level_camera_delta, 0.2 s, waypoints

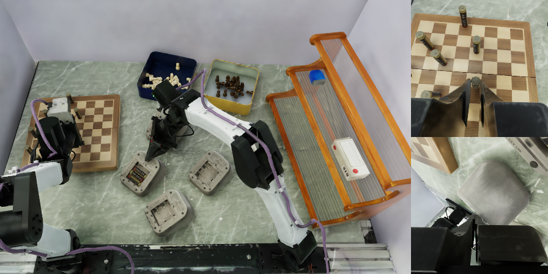R -129 887 460, -58 79 -19, 82 57 -9, 0. L -371 887 550, -13 40 91, 99 -4 16, 14. Camera 968, 4 86 51, 100 -5 0

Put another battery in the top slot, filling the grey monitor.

R517524502500500495500 L538458470478487461486
